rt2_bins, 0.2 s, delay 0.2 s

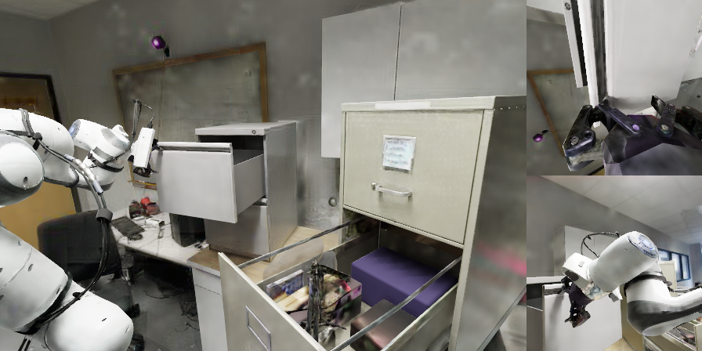R 484 364 575, 88 15 -45, -44 -7 -89, 88. Camera -150 -576 768, 80 55 -25, 56 -83 -4

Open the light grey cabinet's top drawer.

0 127 128 133 128 124 128 0
